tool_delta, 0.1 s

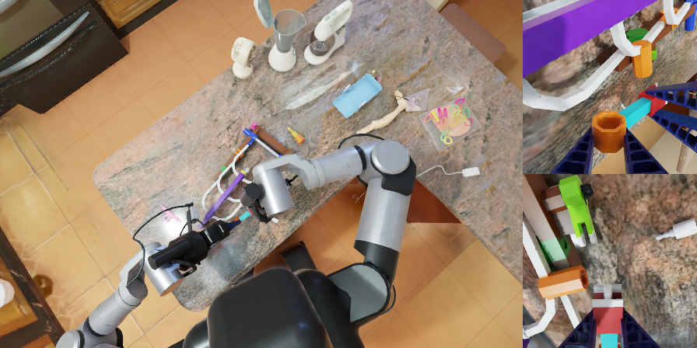R -27 886 32, -14 99 -10, 59 0 -81, 20. L -81 888 -10, 59 69 41, 56 -72 41, 26. Camera 960, 0 99 17, 100 0 0

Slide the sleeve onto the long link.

R493500501500500500480 L500500500500500500474
